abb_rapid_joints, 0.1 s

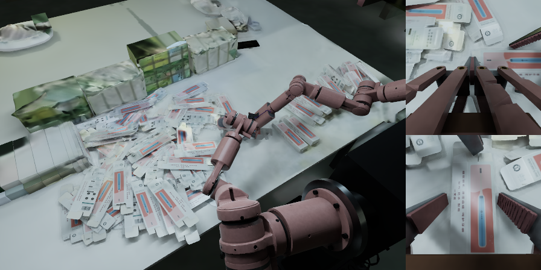R joints -45 93 71 -57 32 66 -25, 519 -11 5, 31 44 -84, 83 -56 1, 81. L joints -126 -107 128 -70 -1 68 -25, 568 58 26, 47 -32 -82, -57 -82 -1, 0. Camera -84 573 962, 55 -33 -77, -51 -86 0
T_ROB_R: MoveAbsJ [-45.3,93.4,70.8,-57.3,31.7,65.8,-24.6], vmax, fine, tool0;
T_ROB_R: g_MoveTo 81.4;
T_ROB_L: MoveAbsJ [-125.6,-106.9,128.3,-70.0,-0.8,68.1,-25.2], vmax, fine, tool0;
T_ROB_L: g_MoveTo 0.0;

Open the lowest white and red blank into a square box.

T_ROB_R: MoveAbsJ [-45.5,93.2,70.7,-58.1,31.8,66.4,-24.4], vmax, fine, tool0;
T_ROB_R: g_MoveTo 72.1;
T_ROB_L: MoveAbsJ [-125.6,-106.9,128.3,-69.9,-0.8,68.0,-25.2], vmax, fine, tool0;
